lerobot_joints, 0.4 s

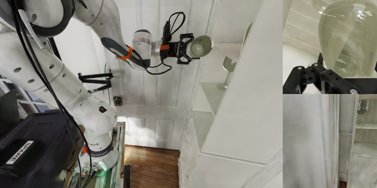R joints 49 -25 -4 -143 -105 107 7, 511 189 243, 92 -38 3, -13 -40 -91, 81. Camera 187 -360 355, 5 85 -53, 100 -8 -4
{"j1.pos": 48.9, "j2.pos": -24.8, "j3.pos": -3.8, "j4.pos": -143.2, "j5.pos": -104.6, "j6.pos": 107.2, "j7.pos": 7.1, "grip.pos": 91}

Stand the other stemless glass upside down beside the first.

{"j1.pos": 48.6, "j2.pos": -26.7, "j3.pos": -4.0, "j4.pos": -140.4, "j5.pos": -105.2, "j6.pos": 110.8, "j7.pos": -15.8, "grip.pos": 46}
